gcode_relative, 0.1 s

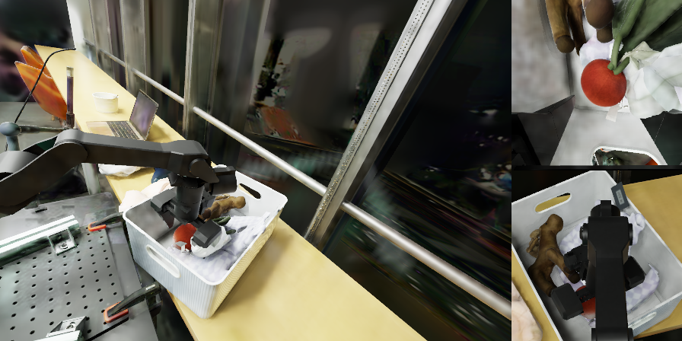R 447 -31 94, -1 11 -99, 41 -91 -11, 86. Camera 292 -401 545, 61 63 -48, 78 -58 22

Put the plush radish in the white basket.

G91 G1 X-0.1 Y-1.1 Z19.2 A0.0 B-1.9 C0.1 S85.6
